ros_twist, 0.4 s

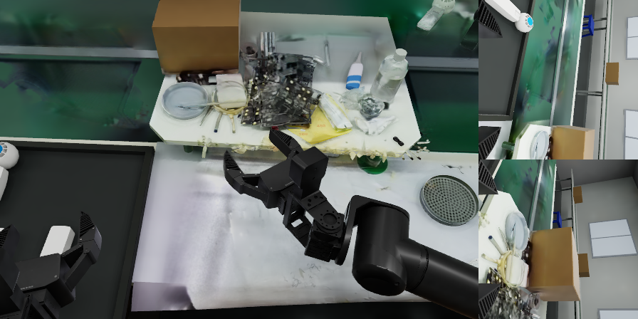R 537 -108 170, 98 20 -8, 19 -98 -8, 94. L 475 230 223, 95 -14 -28, -15 -99 0, 94. Camera 153 51 743, 51 -20 -84, -36 -93 0

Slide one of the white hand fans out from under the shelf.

right_twist: {linear: {x: -0.059, y: 0.020, z: -0.127}, angular: {x: -0.06, y: 0.16, z: -0.28}}
right_gripper: {position: 0.094}
left_twist: {linear: {x: 0.000, y: 0.000, z: 0.000}, angular: {x: 0.00, y: 0.00, z: 0.00}}
left_gripper: {position: 0.094}
